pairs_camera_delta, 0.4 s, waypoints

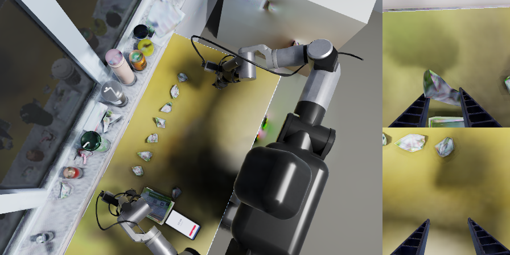R 111 -230 1381, -42 4 91, 27 -95 17, 57. L -307 322 1337, -38 -2 92, 43 -89 16, 44. Camera 1429, 0 -18 -98

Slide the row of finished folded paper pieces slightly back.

R: position x=+0 y=+0 z=+0 rotation rx=+0.0 ry=+0.0 rz=+0.0 grip=+1 | L: position x=-7 y=+9 z=-3 rotation rx=+0.3 ry=-0.3 rz=+0.1 grip=-1
